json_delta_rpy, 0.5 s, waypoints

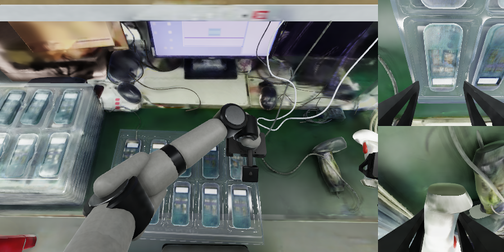R 390 -450 73, 27 -8 -96, 30 95 0, 42. L 456 -80 53, 9 1 -100, 4 100 1, 65. Camera 194 78 700, 48 1 -88, 1 -100 -1

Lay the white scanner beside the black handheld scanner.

{"right": {"position": {"x": -0.4, "y": -0.2, "z": -24.9}, "rotation": {"roll": 0.6, "pitch": -0.3, "yaw": 0.3}, "grip": 0.30}, "left": {"position": {"x": -1.7, "y": 1.8, "z": -8.9}, "rotation": {"roll": -0.6, "pitch": 0.0, "yaw": 0.0}, "grip": 0.74}}
